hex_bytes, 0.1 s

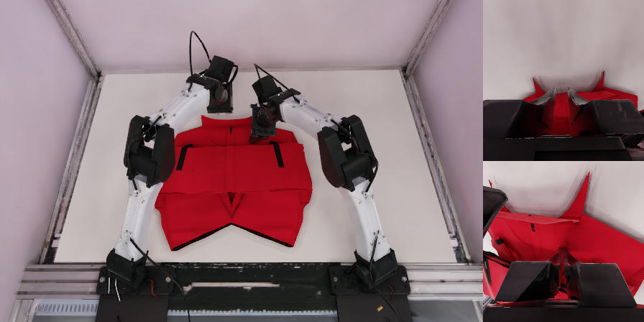R 15 921 609, -34 89 31, 94 34 6, 0. L -86 889 698, 6 82 56, 100 -4 -5, 23. Camera 954, -2 87 49, 100 3 0

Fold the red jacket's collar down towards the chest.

800800800800800800FFF7CC7FF7EB805808807BB4
